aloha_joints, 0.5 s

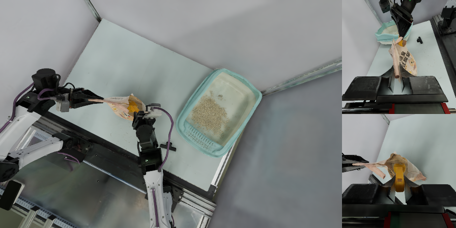R joints 37 82 62 -7 -9 33, 319 -8 237, 62 66 -44, 40 -74 -54, 21. L joints 3 72 54 -22 77 61, 295 168 265, 23 -96 -13, -91 -17 -38, 12. Camera 313 -176 907, 11 4 -99, 44 -90 1
[0.057, 1.253, 0.945, -0.386, 1.351, 1.072, 0.14, 0.640, 1.432, 1.086, -0.114, -0.158, 0.578, 0.24]

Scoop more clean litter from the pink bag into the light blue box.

[0.057, 1.256, 0.948, -0.415, 1.338, 1.078, 0.00, 0.577, 1.407, 1.049, -0.077, -0.253, 0.585, 0.00]
